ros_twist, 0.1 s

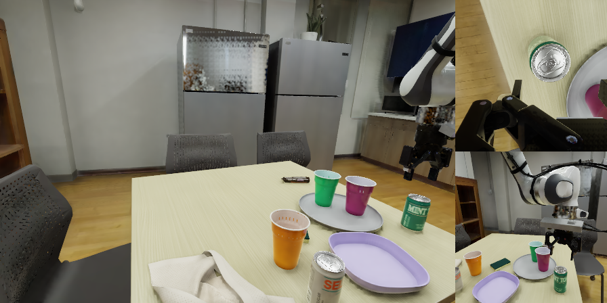R 439 -349 160, -1 4 -100, 27 96 4, 82. Camera 94 444 403, 88 -39 -26, -40 -92 3

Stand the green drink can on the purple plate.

twist: {linear: {x: -0.016, y: -0.007, z: -0.020}, angular: {x: -0.04, y: 0.00, z: 0.00}}
gripper: {position: 0.082}
